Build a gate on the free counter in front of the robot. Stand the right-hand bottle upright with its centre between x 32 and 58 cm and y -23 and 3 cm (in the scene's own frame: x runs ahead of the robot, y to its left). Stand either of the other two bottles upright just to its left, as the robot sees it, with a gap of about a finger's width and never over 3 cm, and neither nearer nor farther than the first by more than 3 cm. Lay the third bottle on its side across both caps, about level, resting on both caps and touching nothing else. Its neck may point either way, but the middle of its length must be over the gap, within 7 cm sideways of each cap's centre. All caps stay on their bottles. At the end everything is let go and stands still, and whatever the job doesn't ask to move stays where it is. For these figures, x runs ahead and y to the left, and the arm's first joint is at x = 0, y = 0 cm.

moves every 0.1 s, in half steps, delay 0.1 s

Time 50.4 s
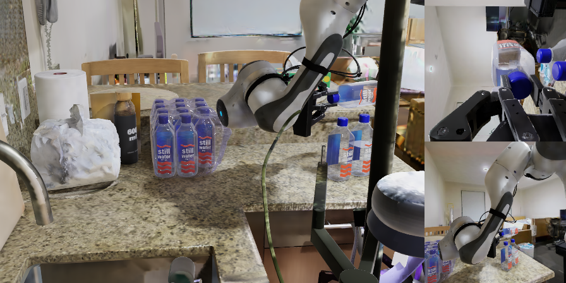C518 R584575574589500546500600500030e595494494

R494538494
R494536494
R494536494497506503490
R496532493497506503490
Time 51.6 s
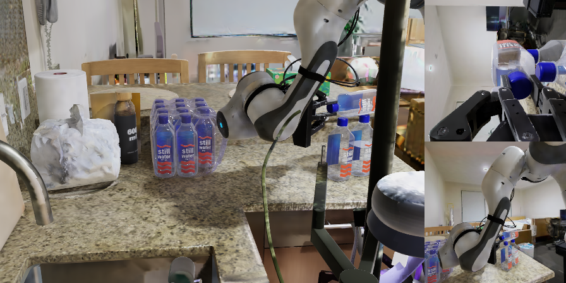C518 R585581573589500546501600499030e592496496

R494510500
R496506501
R499504501
hold
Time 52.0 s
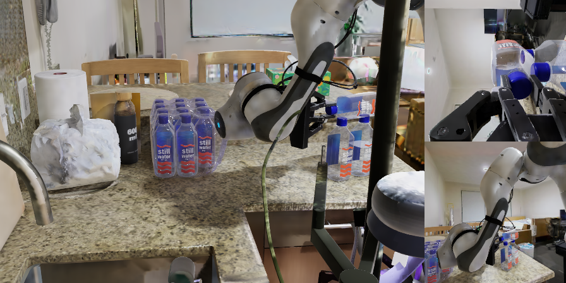C518 R584582574590501544499600500030e591497497

hold
hold
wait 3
R501502499499500499540
R500502497499500499540
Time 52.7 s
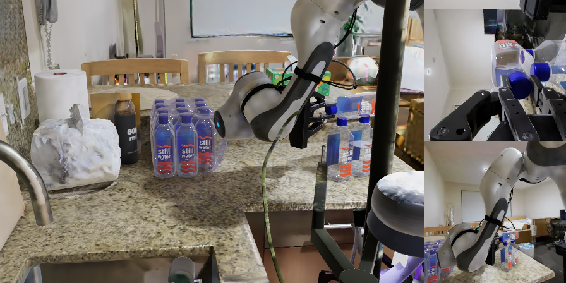C518 R584582574590501544499600500030e591497497

R500502497499500499540
R499498501500498500540
R492494500500498500539
R486492497501498501530
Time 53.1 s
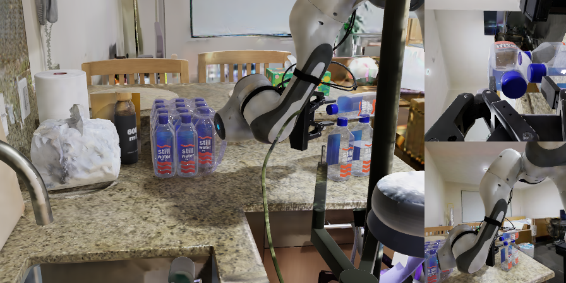C518 R584583573590501544500600499068e590498497

R472490489501498501520
R460490483501498499510
R446484475
R441478469
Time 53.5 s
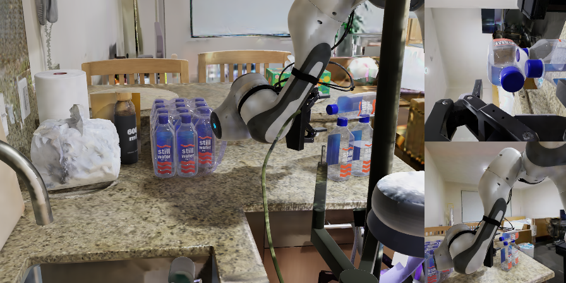C518 R579583571589502545498600498088e589498497

R443476469
R449474472
R458474477
R466474483
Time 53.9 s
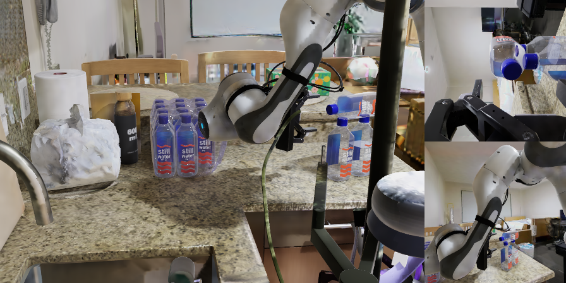C518 R572582567589502546498600499088e586499496

R473474485
R477474486
R482476487
R482476487
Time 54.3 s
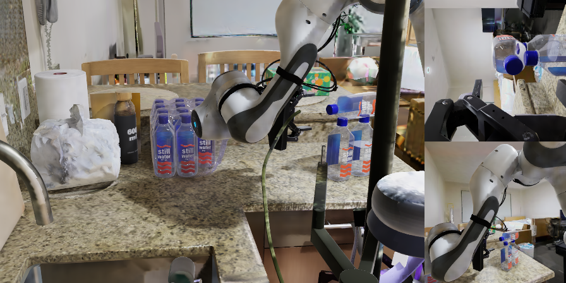C518 R569581566589502545498600500088e585500496

R479476487497502494500
R479476487497502494500
R483478489497502494500
R487480490497502494500
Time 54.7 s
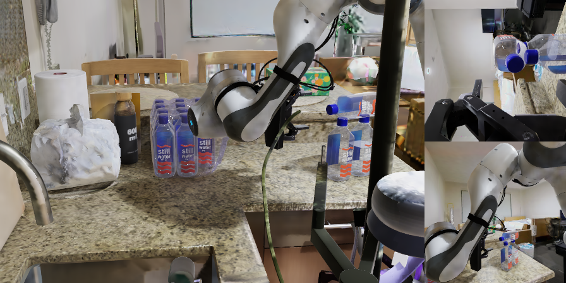C518 R567580565589503545497600500088e584500496

R491482492499502493500
R493482493499500493500
R496482493499500493500
R496482493499500493500
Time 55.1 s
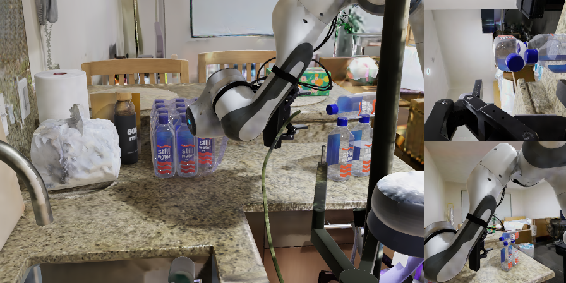C518 R567579565590502544498600500088e584501496

R494484494
R496490499
R499494501
R501498504
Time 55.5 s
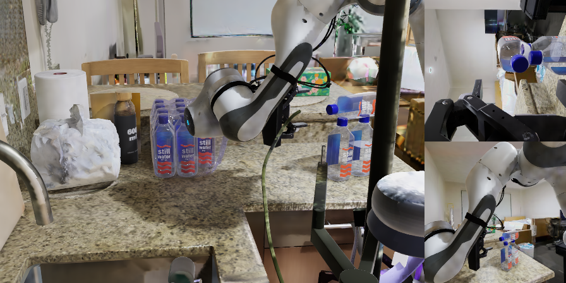C518 R566577564590501545500600499088e584501496

R501500504
R501500504
hold
hold
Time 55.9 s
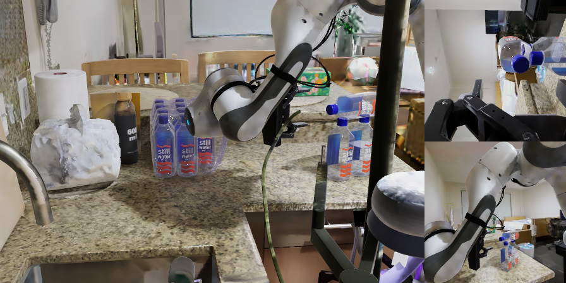C518 R566578564590500544500600499088e584501496

hold
hold
hold
hold
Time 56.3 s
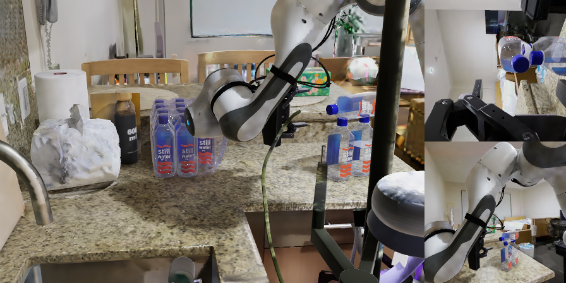C518 R566577564590500544500600499088e584501496

hold
hold
hold
hold
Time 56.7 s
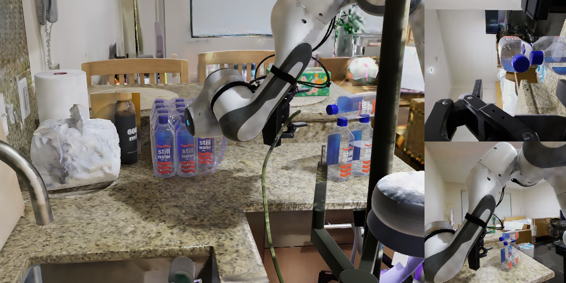C518 R566577564590500544500600500088e584501496

hold
hold
hold
hold
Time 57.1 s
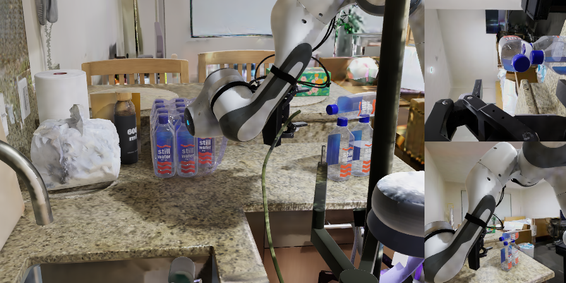C518 R566577564590500544500600500088e584501496

done
